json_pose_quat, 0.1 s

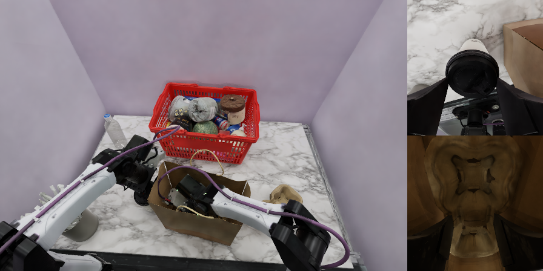R 213 3 49, 12 30 -95, 97 -22 5, 63. L 264 200 150, 29 -11 -95, -37 -93 0, 77. Camera -42 -24 833, 64 3 -76, 5 -100 1
{"right": {"position": [0.213, 0.003, 0.049], "rotation": [0.081, -0.769, -0.618, -0.143], "gripper": 0.063}, "left": {"position": [0.264, 0.200, 0.150], "rotation": [0.029, 0.969, -0.187, 0.156], "gripper": 0.077}}

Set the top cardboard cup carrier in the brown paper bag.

{"right": {"position": [0.207, -0.005, 0.047], "rotation": [0.071, -0.772, -0.620, -0.123], "gripper": 0.076}, "left": {"rotation": [0.029, 0.969, -0.188, 0.156], "gripper": 0.074}}
